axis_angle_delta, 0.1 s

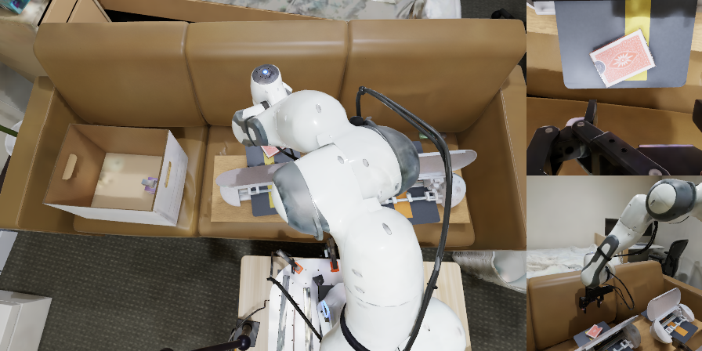R 600 225 265, 1 0 -100, -11 99 0, 88. Camera 155 203 1242, 26 4 -96, 0 -100 -4

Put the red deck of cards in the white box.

position: 0.3 0.2 -1.2; rotation: -0.03 0.34 0.94 1.1; gripper: 8.9
